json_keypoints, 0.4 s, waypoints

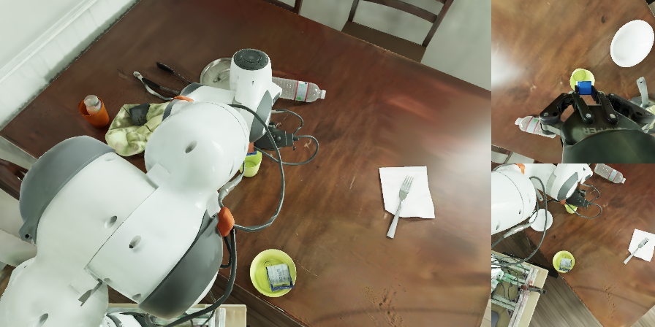R 318 489 137, 0 0 -100, -99 -16 0, 32. Camera 317 -4 1011, -1 45 -89, 100 1 -1
{"arm": {"points": [317.2, 489.6, 256.9, 343.1, 493.2, 136.9, 291.9, 485.0, 136.8]}}

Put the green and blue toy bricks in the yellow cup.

{"arm": {"points": [316.4, 487.2, 216.3, 326.7, 488.5, 96.4, 306.5, 485.3, 96.3]}}
